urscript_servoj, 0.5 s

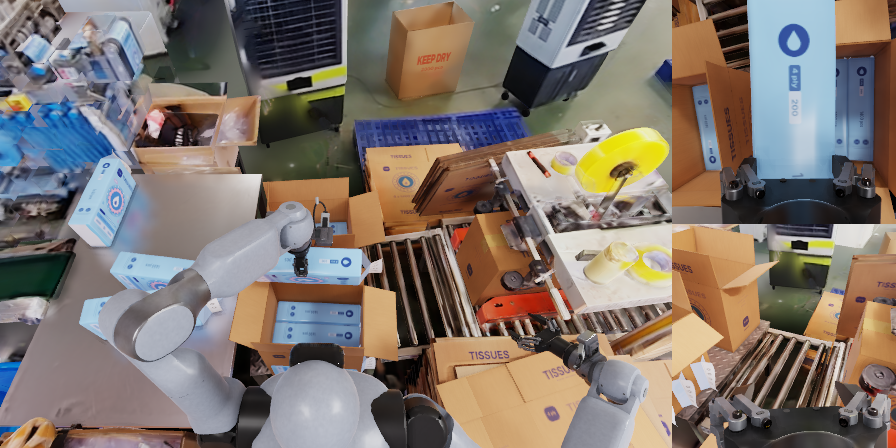R joints -123 37 108 93 38 -23 -78, 302 -568 513, 71 39 -58, 50 -87 3, 90. L joints 76 77 -63 -103 -82 34 55, 428 70 640, 21 -1 -98, -98 3 -21, 75. Camera -114 -41 1619, 57 2 -82, 2 -100 -1
servoj([-2.1501, 0.6513, 1.8934, 1.6298, 0.6698, -0.4021, -1.3695]) # right
rq_move(0) # right
servoj([1.3289, 1.3509, -1.1046, -1.7899, -1.4321, 0.5897, 0.9527]) # left
rq_move(42) # left

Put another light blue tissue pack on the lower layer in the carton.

servoj([1.2960, 1.3886, -1.0972, -1.7977, -1.4736, 0.5707, 0.9336]) # left
rq_move(147) # left
